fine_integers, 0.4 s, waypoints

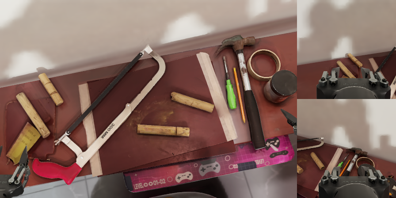R 302 -303 182, 75 28 -60, 37 -93 4, 52. L 315 341 179, 82 -13 -56, -18 -98 -3, 53. Camera 137 66 1002, 28 -5 -96, -18 -98 0
30211,-30302,18196,-26407,-5443,-13356,5220,31478,34072,17912,27125,-2642,14467,5322

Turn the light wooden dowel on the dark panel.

30991,-17631,11997,-24023,-11266,-10595,4229,37470,33324,11261,28199,2125,14717,4180
